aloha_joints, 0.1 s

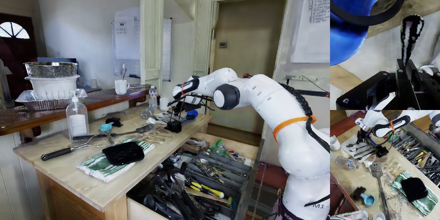R joints -22 59 -8 -58 24 147 -31, 817 -397 29, 53 -13 -84, 19 98 -2, 10. Camera 15 626 464, 64 -71 -30, -74 -67 2
[-0.389, 1.022, -0.140, -1.007, 0.423, 2.566, -0.538, 0.11]

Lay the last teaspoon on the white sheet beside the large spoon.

[-0.416, 1.067, -0.110, -0.948, 0.436, 2.557, -0.561, 0.00]
